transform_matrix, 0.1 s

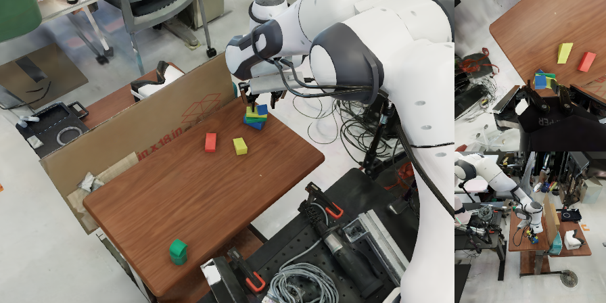R 643 -210 78, -3 1 -100, 46 89 -1, 56. Camera 52 404 972, 47 -38 -79, -63 -77 0
matrix: -0.886 0.462 -0.028 0.643 0.462 0.887 0.005 -0.210 0.027 -0.008 -1.000 0.078; gripper: 0.056

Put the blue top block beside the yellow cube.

matrix: -0.886 0.464 -0.007 0.646 0.464 0.886 -0.003 -0.211 0.005 -0.005 -1.000 0.076
